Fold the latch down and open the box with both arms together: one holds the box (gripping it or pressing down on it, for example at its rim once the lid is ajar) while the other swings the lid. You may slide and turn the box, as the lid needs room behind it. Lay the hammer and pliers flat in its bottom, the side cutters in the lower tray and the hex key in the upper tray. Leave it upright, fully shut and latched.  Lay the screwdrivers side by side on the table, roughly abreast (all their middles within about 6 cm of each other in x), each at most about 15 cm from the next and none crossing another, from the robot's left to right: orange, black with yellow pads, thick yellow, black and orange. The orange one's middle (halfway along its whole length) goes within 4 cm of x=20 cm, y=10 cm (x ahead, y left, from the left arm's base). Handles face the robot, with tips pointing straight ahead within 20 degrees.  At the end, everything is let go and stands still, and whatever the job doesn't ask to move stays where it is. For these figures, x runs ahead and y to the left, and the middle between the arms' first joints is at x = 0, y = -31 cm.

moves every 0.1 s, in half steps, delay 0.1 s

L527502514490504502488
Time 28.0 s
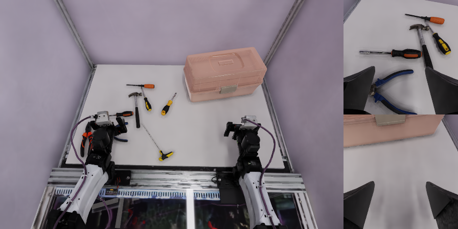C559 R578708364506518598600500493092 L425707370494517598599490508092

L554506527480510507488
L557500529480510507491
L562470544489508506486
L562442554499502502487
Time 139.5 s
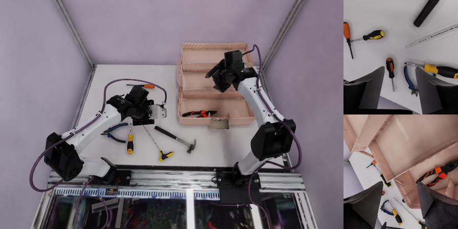C559 R544674404484571568567559455062 L460695370530587539507539408057

R475524442492462477500 L423472533520466498500
R473524441493462475500 L422468534523466497500
R475522446494464478500 L428470532522468499500
R472526438495458476500 L428470532522468499500
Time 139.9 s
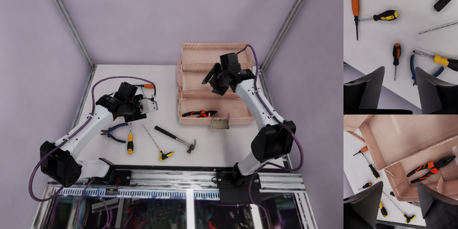C559 R540677398480575563579550466062 L449691374523583550522546414057

R472528434496456474500 L429468533522470499500
R470532428495450470500 L450478526519478497500
R468534428496448468500 L471484518516486498500
R470534428496446468500 L493490510512494498500
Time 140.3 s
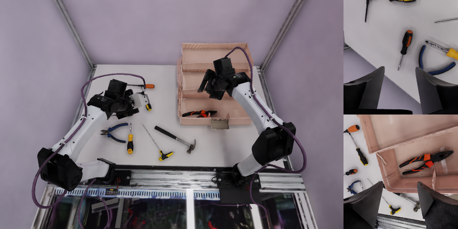C559 R536680391477578559589541480062 L440688377516581557531550419057

R473538430496448468500 L499494506510498498500
R475538431498448469500 L502496505508498497500
R477538432498450469500 L502496505508498497500
R479540432501450468500 L500496504508498497500
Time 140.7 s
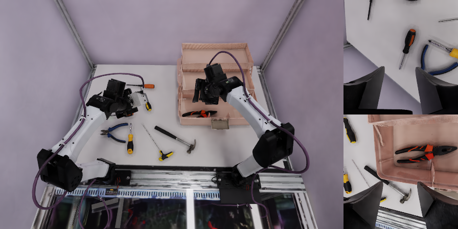C559 R530685382473582551596529503062 L440688378516580559532552421057

R480540435501450468500 L501498503505498498500
R482544436501450468500
R483544438501450468500
R485548437503448468500
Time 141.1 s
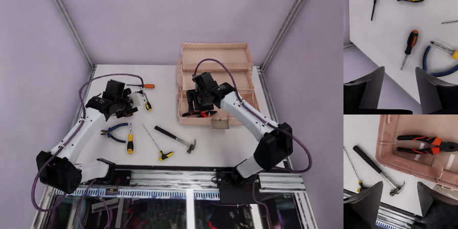C559 R524691373472585544595517527062 L439687379516577561533554423057

R485548439503448468500
R485550439504448471500 L501504498
R480548446505448474500
R479550448505450474500
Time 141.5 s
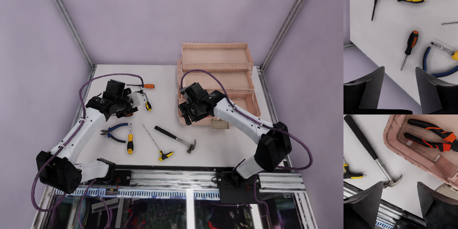C559 R521698363474589537586505550062 L440687379516577561534554423057

R477550451506452475500
R485538468506464481500
R488540473505468483500
R492540479503472484500
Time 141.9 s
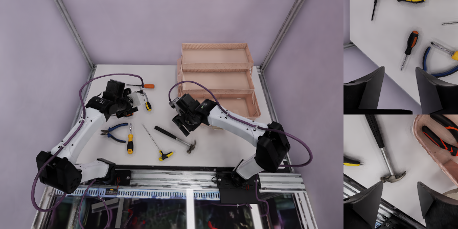C559 R517704355474591532573496569062 L440687379516577561534554423057

R490542478503472484500
R490542476501474483500
R493536480502478486500
R498532484501482487500
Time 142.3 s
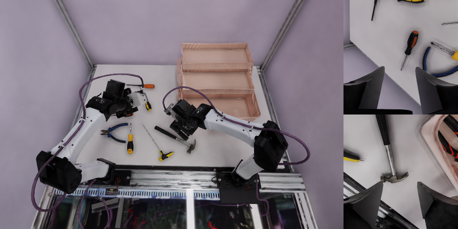C559 R515707352475592530563492577062 L440687379516577561534554423057

R499530487501484487500
R499530487501486487500
R498530484501486487500
R500530485500486489500
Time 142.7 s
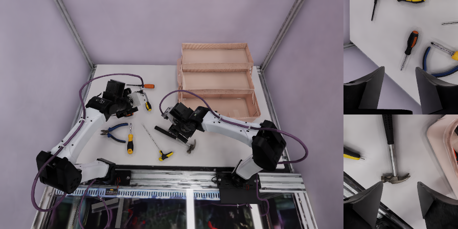C559 R514709351476592530557489581062 L440687379516577561534554423057

R503526488499490491500
R505522493499494491500
R506518496499496493500
R506518496499498493500
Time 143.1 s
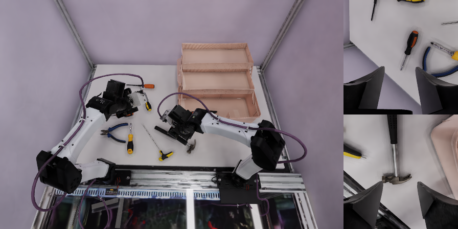C559 R513711349476593529554488583062 L440687379516577561534554423057

R506516496499498493500
R507516494499498493500
R507514494499498493500
R504510495
R503504499
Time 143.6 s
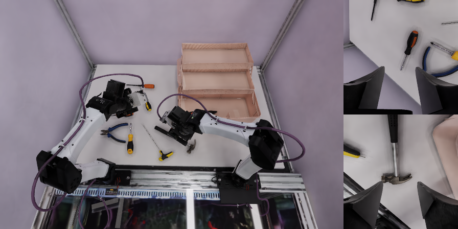C559 R514712349478593528553487584062 L440687379516577561534554423057

hold
hold
hold
R499526502500498500491
R497552503500498500491
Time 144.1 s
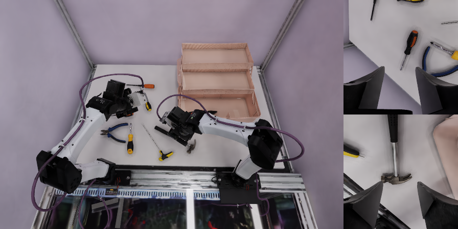C559 R514713349479593529552486584059 L440687379516578561534554423057

R494576504500498500489
R490586509499498502495
R481570514502498505500
R478556517504498510500
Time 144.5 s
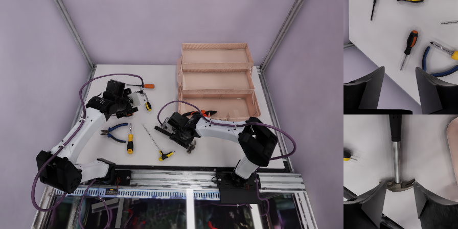C559 R516725348483595526551486585049 L440687379516578561534554423057

R476542516506498511500
R479538515504500510500
R482524512503500508500
R485514511503500508500
